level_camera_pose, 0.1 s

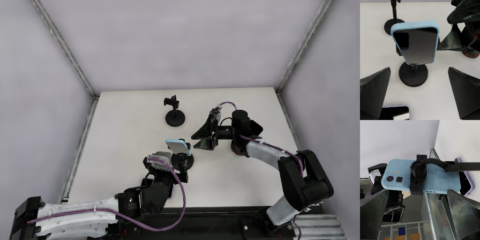R 47 695 377, -99 13 9, 14 99 9, 91. L -43 666 283, 24 14 96, 97 -13 -22, 90. Camera 904, -2 82 57, 100 2 0
R512674344401513509514599509091 L489666321524514596597487478090

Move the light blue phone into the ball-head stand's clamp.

R507674345402516511517598509091 L489666321523513596597486479091
